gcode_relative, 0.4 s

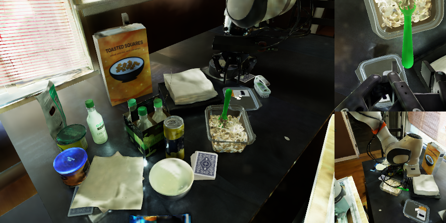R 428 -160 151, -1 -1 -100, 96 29 -2, 40. Camera 206 496 533, 49 -63 -60, -81 -58 -5

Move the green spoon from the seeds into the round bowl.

G91 G1 X0.3 Y0.2 Z0.3 A0.0 B0.0 C0.0 S39.7
